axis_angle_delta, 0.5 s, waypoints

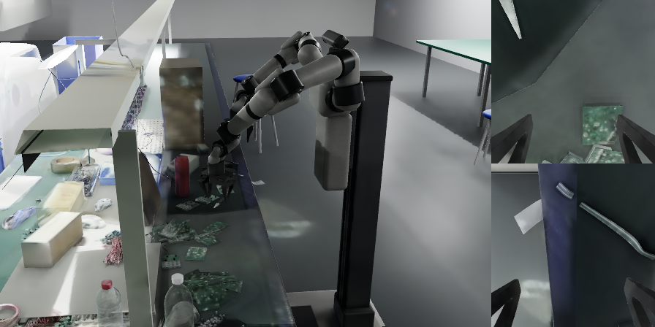R 301 -371 142, -1 2 -100, 100 1 -1, 89. L 411 95 84, -2 0 -100, -79 62 2, 73. Camera 492 1795 828, -10 -93 -34, -99 11 0

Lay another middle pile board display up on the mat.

right position: 0.0 0.0 0.0; rotation: -0.60 -0.45 0.66 0.1
left position: -0.9 5.8 -0.4; rotation: -0.17 -0.68 0.71 1.2; gripper: 7.5
